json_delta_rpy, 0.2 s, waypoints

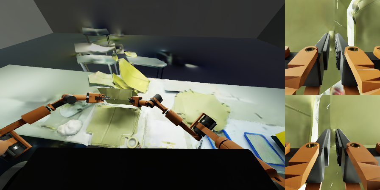R 612 132 311, 60 56 -57, 72 -7 69, 8. L 634 347 309, 55 -54 -64, -72 8 -69, 8. Base. Camera 54 -1 969, 69 1 -73, 1 -100 -1

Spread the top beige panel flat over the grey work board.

{"right": {"position": {"x": 7.1, "y": -55.2, "z": 3.5}, "grip": 0.00}, "left": {"position": {"x": 7.7, "y": -54.5, "z": 4.2}, "rotation": {"roll": 0.3, "pitch": -0.2, "yaw": -0.2}, "grip": 0.00}}
